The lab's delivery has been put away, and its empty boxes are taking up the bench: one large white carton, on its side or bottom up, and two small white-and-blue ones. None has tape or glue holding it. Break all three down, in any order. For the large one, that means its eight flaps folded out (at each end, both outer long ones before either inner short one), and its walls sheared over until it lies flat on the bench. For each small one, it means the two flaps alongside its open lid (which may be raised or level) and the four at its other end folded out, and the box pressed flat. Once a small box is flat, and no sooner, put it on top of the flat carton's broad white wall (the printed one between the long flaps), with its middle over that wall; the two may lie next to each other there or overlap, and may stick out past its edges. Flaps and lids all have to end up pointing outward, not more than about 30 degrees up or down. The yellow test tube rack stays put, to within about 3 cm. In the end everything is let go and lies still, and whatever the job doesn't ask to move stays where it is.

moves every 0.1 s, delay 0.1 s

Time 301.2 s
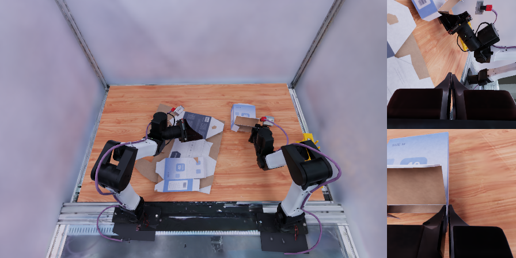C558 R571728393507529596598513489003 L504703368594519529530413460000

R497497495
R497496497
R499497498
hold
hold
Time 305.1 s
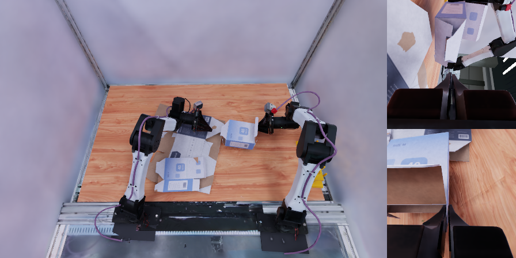C558 R568723391407531519522506597003 L517718387598510485510401503000

R493494493494499510499 L502498493500504499500
R494495495494500509499 L500499496
R494497495494501509499
R495498495494501507499
R497497497496501505499
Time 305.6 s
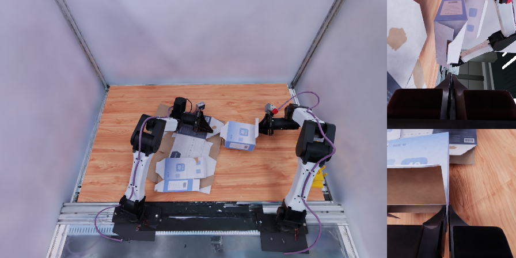C558 R567722389405526516519509598003 L518717384598508480509400502000

R499499498497501503499
hold
hold
L500499502
L500499502
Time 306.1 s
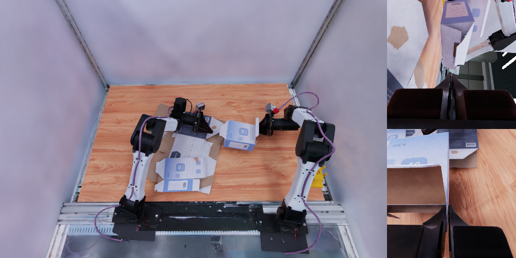C558 R566721388404523516520513597003 L518718384598508480509400503000

L500499502
L500499502
L510504500503500500500
L520509497505500499500
L532510495505500499500
L542513492503500500500
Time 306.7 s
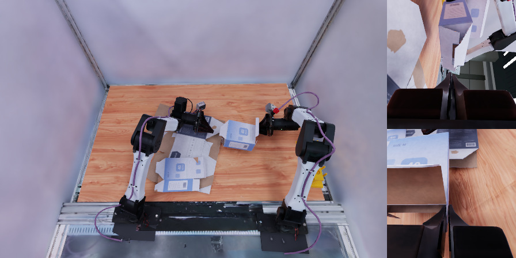C558 R566721388404523516520514597003 L520718384598508480508400500000

L534510495
L521505500
L507494506501496500500
L501487508501495500500
L498479508501496500500
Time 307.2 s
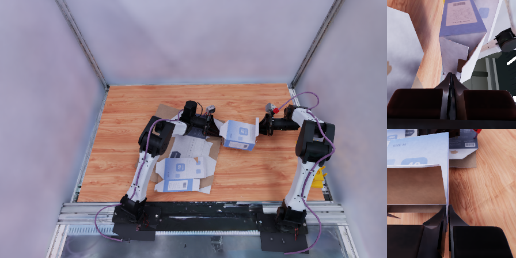C558 R566721388404523516520513597003 L530721380597509476509400498000

L495470509501496500500
L496463509501496500500
L497456510502496499500
L503455507503497499500
L509457504503497499500
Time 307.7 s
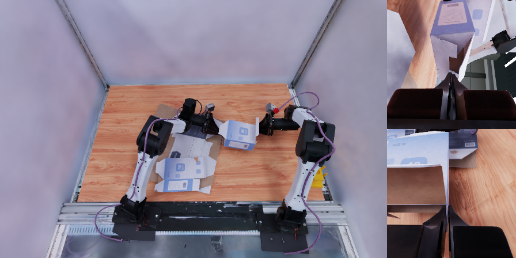C558 R566721388404523517520513597003 L529716381597509477509400500000

L511465502501497500500
L511472502501497500500
L509478500
L508481499
L492486503
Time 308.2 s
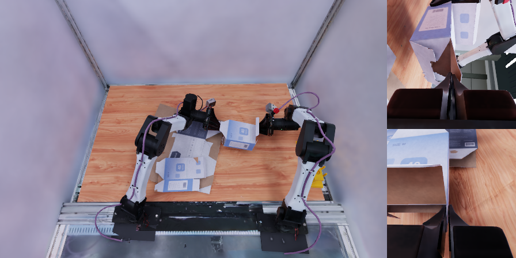C558 R566721388404523517520513597003 L531710382597509478509400499000

L477489507
L470495507501494503500
L467500505500492506500
L467506501499490509500
L472512499499489511500
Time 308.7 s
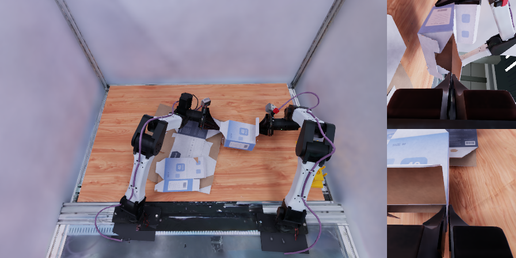C558 R566722388404524517520513597003 L524710384598512483512401500000

R499507502500498499499 L482512497521495506500
R498515505500496498499 L489509497544501501500
R498523507499494497499 L494504498564507496500
R497529509499493497499 L496499498574511493500
R496525506499493497499 L497497499579513492500
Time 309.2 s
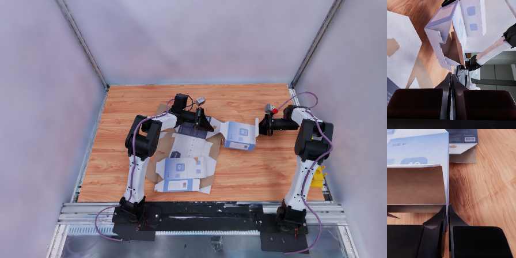C558 R567726390404525514518513597003 L519714384598519489515407467000

R494518503499493497499 L497499499581513492500
R494511503500494498499 L498501498582513492500
R495509504500494498499 L499502497583514492500
R495507502500496499499 L506510497563511495500
R496506500499497499499 L510516498542507498500
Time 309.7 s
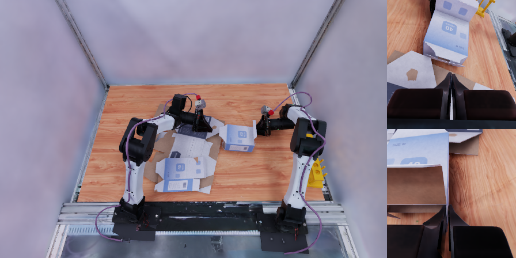C558 R566732392404528509513512598003 L517714383597520490497468405000

R496503498 L512521498524503501500
R496503498 L509519497513500502500
R496503498 L506523497506499503500
R496503499 L505526496502498504500
R496503499 L505528495500498504500
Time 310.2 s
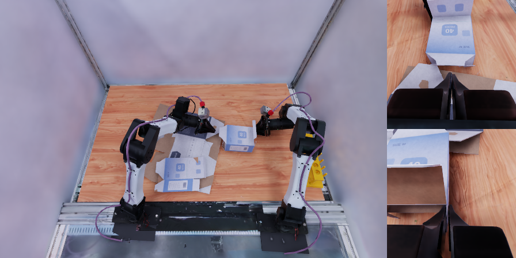C558 R566732392404528508512512599003 L521717383597522490491497400000

R497503500 L505529494499499504500
R499503500 L504527493499499504500
R500502500 L503526494499499504500
R500502500 L503524494499498504500
R501502500 L503524494499498504500
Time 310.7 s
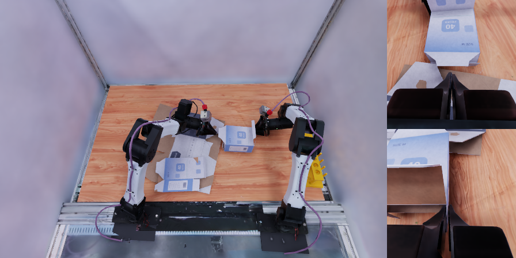C558 R565733391404529506510513599003 L522721382597524490491498400000

R500502500 L502522494499498503500
R501502500 L501520494498499503500
R501502500 L500518494498499502500
R500502500 L499516494498499502500
R500502500 L500515494498499502500
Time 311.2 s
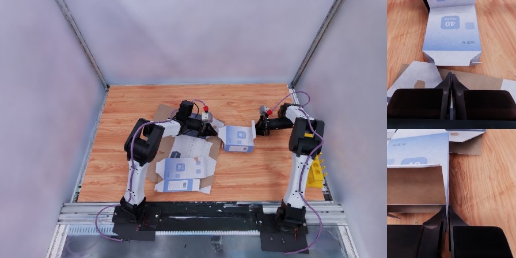C558 R565733391404529506510513599003 L523723382596525491491498400000

R500502500 L500515494498499502500
R500502500 L500513495498499502500
R500502500 L500509497
R500502500 L500504499
R500502500
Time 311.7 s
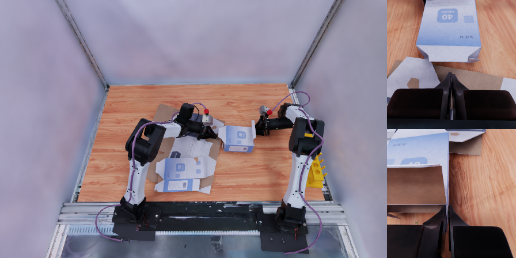C558 R565733391404529506510513599003 L523727380596527491492497400000

R500502500
hold
R500502500
R501502500
L502495514501500501500
L504490528502500502500
L504489530503500502500
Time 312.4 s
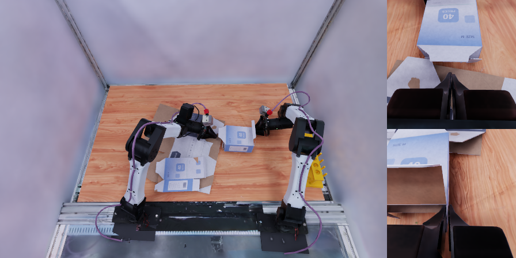C558 R565733391404528506510513599003 L524727381596527491492497400000

L506494537503500501500
L504504537
L503516532
L499523522
L496521509
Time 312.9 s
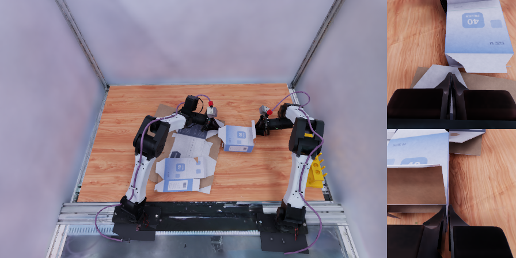C558 R565732392404528506511513599003 L528729393596528492492499400000

L498513507
L498504508
L498502508
L497491492
L496481477
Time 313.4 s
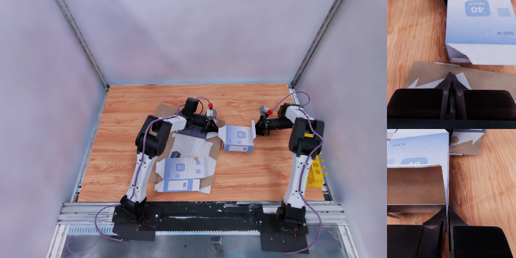C558 R565733392404528506511513599003 L528733393595529491491497400000

L498479463
L502477456
L508477470
L515477486504500498500
L516478501505499497500
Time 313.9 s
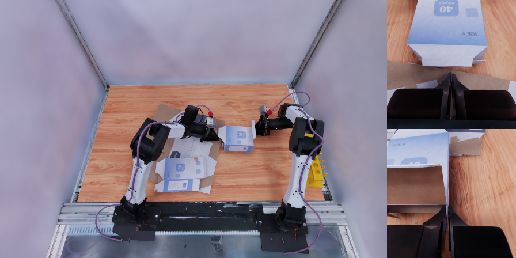C558 R565733392404528506511513599003 L528732379595530489490495401000

L517481505505498498500
L519481505504498497500
L516482505504499497500
L512482507504499497500
L507487510504499497500
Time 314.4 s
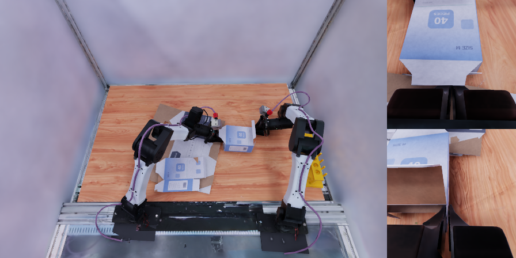C558 R565733392404528506511513599003 L532731377595531490491495401000

L506492510505499497500
L503496510505500497500
L500500510504500498500
L497503509503500498500
L495505508503500498500
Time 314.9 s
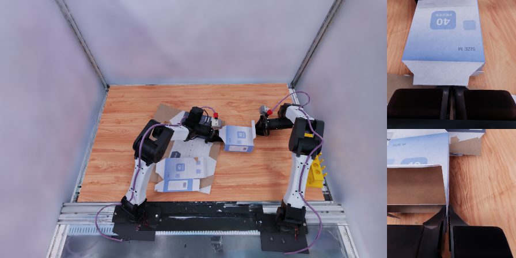C558 R565733392404528506511513599003 L533732378595530491492496400000

L494505507503500498500
L493506506503500498500
L493505506
L494504505
L491502509503494498518
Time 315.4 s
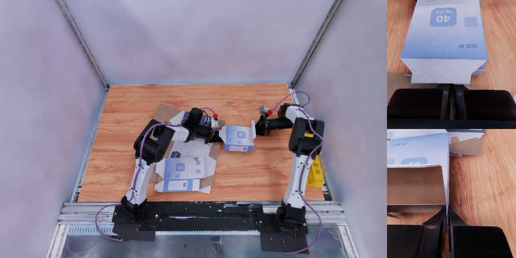C558 R565733392404528506511513599003 L533733378595529492492498400000

L488500512505487497518
L488500512504487498517
L487498517503482499520
L487496519502480500519
L486495520502479500514
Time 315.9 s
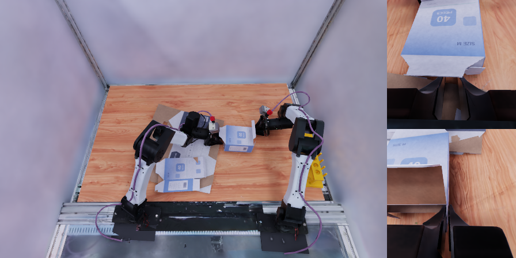C558 R565733392404528506511513599003 L532733378597524499498504400028

L486494521503478499520
L487493521503478499519
L487492520503478498514
L489493515502483499500
L491494513502488500500
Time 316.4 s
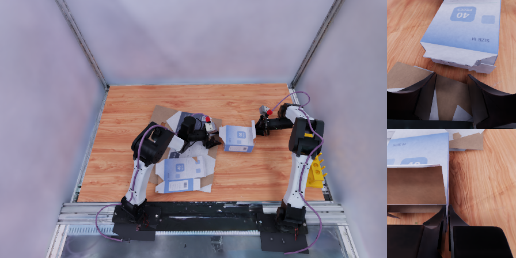C558 R565733392404528506511513599003 L528733382596521519518507402054

L494494512501491501500
L494494511501493501500
L495494510502494501500
L495494509502495501500
L496495507502496501500
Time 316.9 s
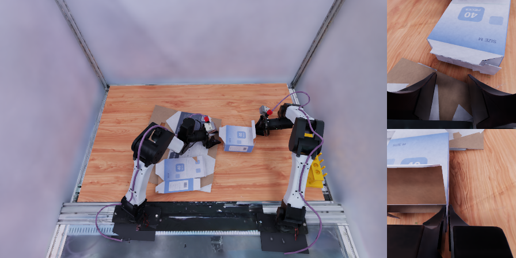C558 R565733392404528506511513599003 L527733384594521526525507403054

L497495505
L499495502
L500496500
L501496498
L502497498
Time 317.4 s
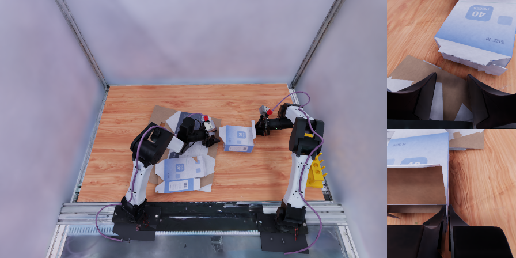C558 R565733392404528506511513599003 L526732386593522530529508405054

L502497498
L501497499
L501497499
L502497499
L502497498
L502497498
L501497499
L501497500
L501497500
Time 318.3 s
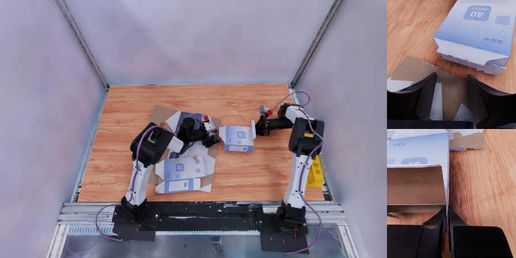C558 R565733392404528506511513599003 L526732385593522529528508404054

L501498500
L501498501
L500498501
L500498501
L500498501
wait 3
L501496497498506504482
L500492494496511507482
L500489491494516511468
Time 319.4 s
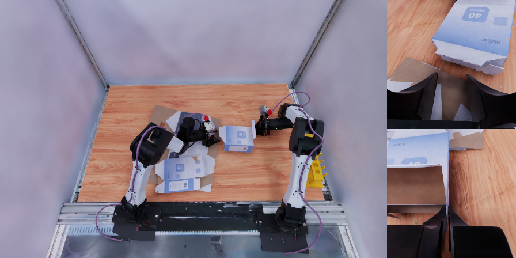C558 R565733392404528506511513599003 L527732384594523527525508404044

L500486492493518512481
L498491490492519514468
L495499484489520516481
L501508482489518518489
L508511482490517519500
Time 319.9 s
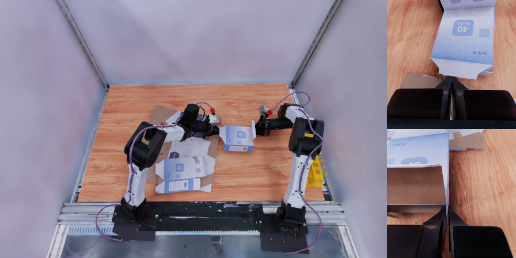C558 R565733392404528506511513599003 L529722384594533508505509401000

L515514483491513515500
L519522482491509512500
L516536478489506510500
L512541481489503509500
L506534490492501507500
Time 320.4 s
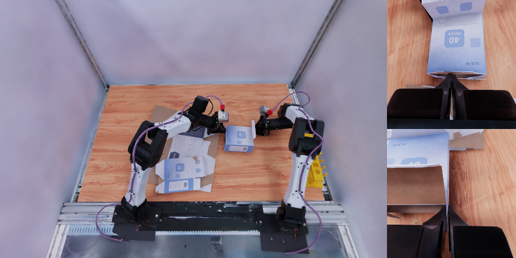C558 R565733392404528506511513599003 L534719382591542496493507400000

L504525496494500505500
L503525496495500505500
L503529497495500505500
L502533497495500505500
L500535497495500504500
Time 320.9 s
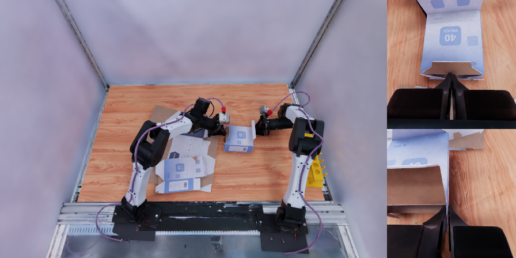C558 R565732392404528507511513599003 L535722381590544495492505400000

L497536497496500504500
L492537497496500504500
L489539497495500505500
L487540496494500505500
L489537496495501504500
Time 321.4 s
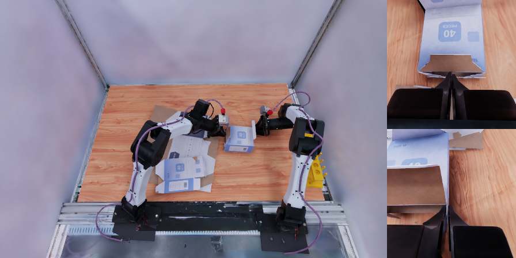C558 R565732392404528507511513599003 L534725381590544495492505400000

L488535497495501504500
L489533497494501504500
L492531496494501504500
L493523494494501504500
L493515493494501503500
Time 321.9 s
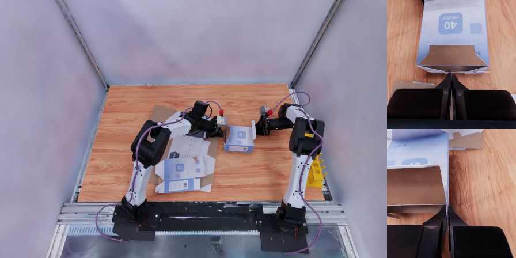C558 R565732392404528507511513599003 L532727382590544496492506401000

L490515496495496499514
L488514499497491496514
L487512502499486492526
L490501511502483488515
L496491516504485489510
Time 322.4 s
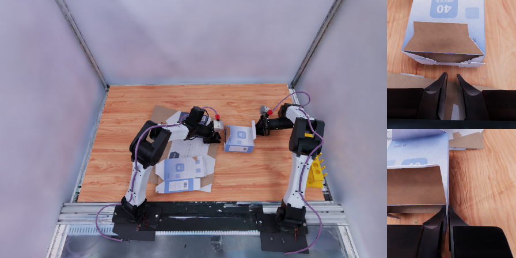C558 R565732392404528507511513599003 L529733378591542499498503400021

L497488521505484489515
L495489521505484489514
L494493517504485491511
L493494516504484491515
L493493518504483490514
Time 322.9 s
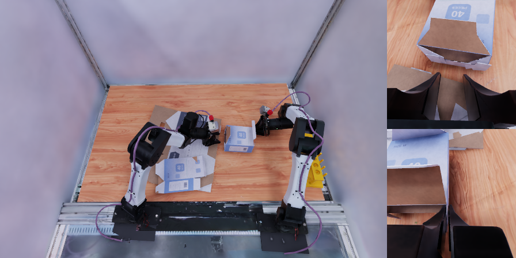C558 R565732392404528507511513599003 L528731381594530514512509401042

L493495517504484491510
L494497514502487493500
L496500512501491496500
L496504509499493498500
L496509506497495500500
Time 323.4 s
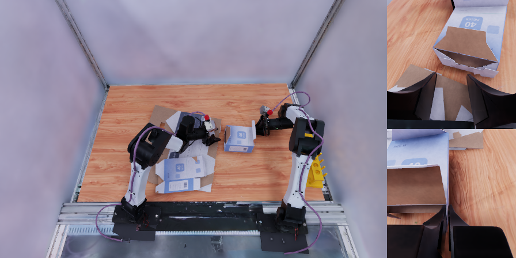C558 R565732392404528507511513599003 L527727385594519526524514404053

L496512505496495501500
L496514503496496502500
L496514502496497502500
L497513501497499502500
L498511500
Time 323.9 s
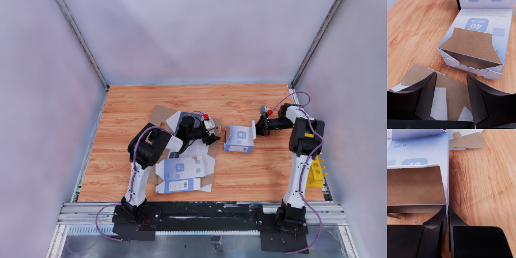C558 R565733392404528507511513599003 L527727386593519530528513405053

L499507499
hold
hold
hold
L503498495498507503483
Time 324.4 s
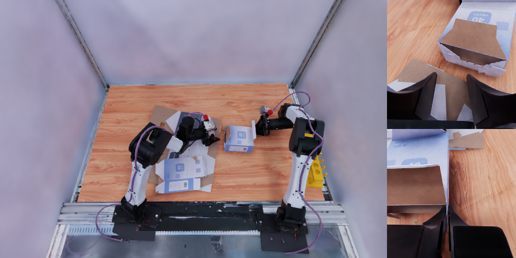C558 R565733392404528507511513599003 L526729386593521530529511405053

L504496491495513506483
L507493488493518508469
L510484488494522508480
L510480485495524507468
L508480481494524507480
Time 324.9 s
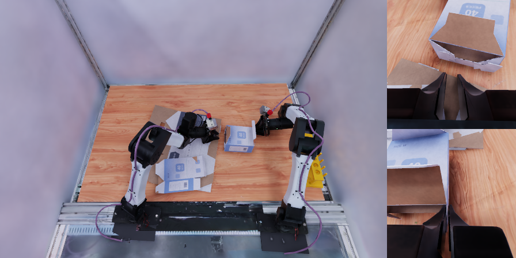C558 R565733392404528507511513599003 L527732385594530517517505402015

L505482482495520505489
L505484484497516504500
L506487487498513502500
L509487490500511501500
L513486492501511500500
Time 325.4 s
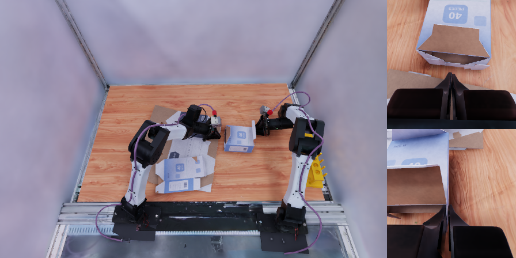C558 R565733392404528507511513599003 L529730382593538500501500400000

L513488492501510499500
L510492492500508499500
L508495490499507499500
L508495490499507498500
L508493491499507498500
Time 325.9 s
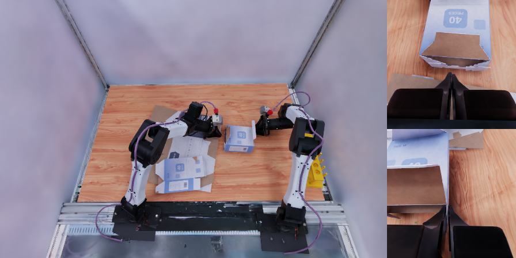C558 R565733392404528507511513599003 L529728382592539498498500400000

L509492491500506497500
L508492492500505498500
L506494494500504498500
L503496497
L500497501
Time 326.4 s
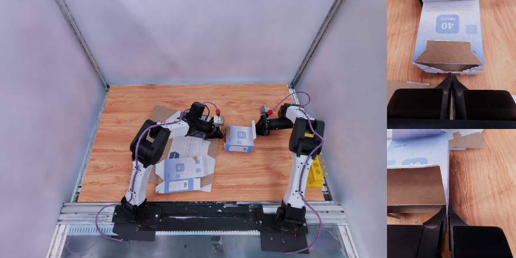C558 R565733392404528507511513599003 L532727380592537492492500400000

L499499502
L498501502
L498501502
L498501502
L499501502
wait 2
L503501501499499497500
L506501500498498495500
L509500500498498492500
L508502499497498493500
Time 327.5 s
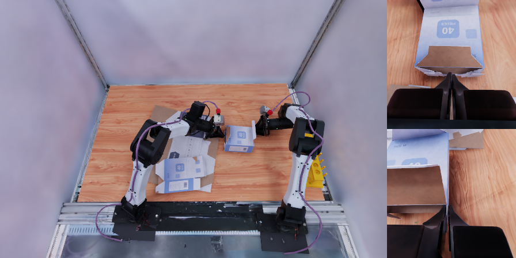C558 R565733392404528507511513599003 L533725381593535493492501400000

L507505496496499495500
L508507495497499497500
L507508494497499498500
L506508493
L504508492
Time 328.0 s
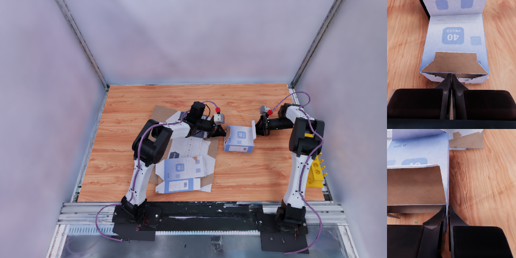C558 R565733392404528507511513599003 L535725382595529494494501400000

L502508493
L502507492
L502507493
L502507493
L501504497
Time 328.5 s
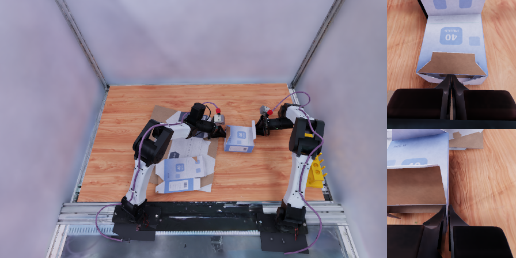C558 R565733392404528507511513599003 L536726381596529494494499400000

L500502500
hold
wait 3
L489499501501500503500
L479497501501500504500
L479497501501500505500
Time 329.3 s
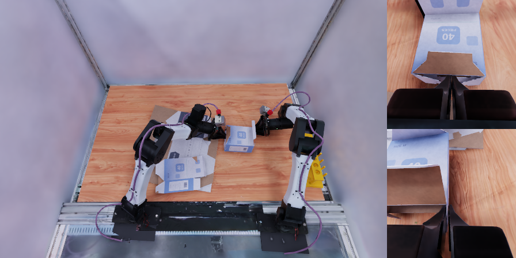C558 R565733392404528507511513599003 L536727380595529493493498400000

L479492498501495508500
L480482499503491510500
L481476498504488512500
L482472501505486513500
L486477502486481510514
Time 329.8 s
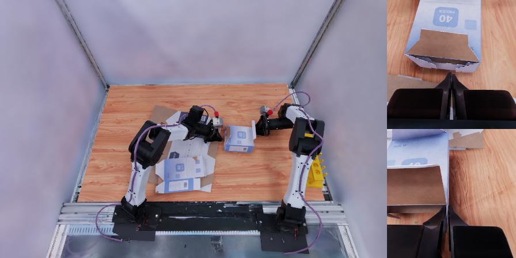C558 R565733392404528507511513599003 L530728378592539499501495400000

L490486500466476507508
L492493499449471503510
L494493501440468500500
L498490504437467498508
L497492507435465497507
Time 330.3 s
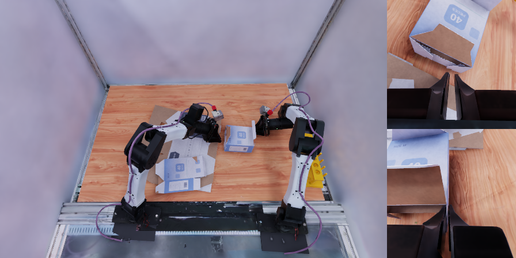C558 R565733392404528507511513599003 L529725376589546505527458413011

L497492507433465497510
L498490505433465496506
L501490507452470498500
L503491509472476502500
L503494510488482504500
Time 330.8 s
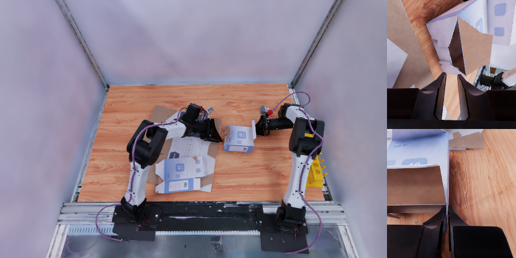C558 R565733392404528507511513599003 L528727377587549507549416477021

L502497511497484507500
L502499509501485509500
L502498507504487509500
L501494506504490507500
L498488508504493504500
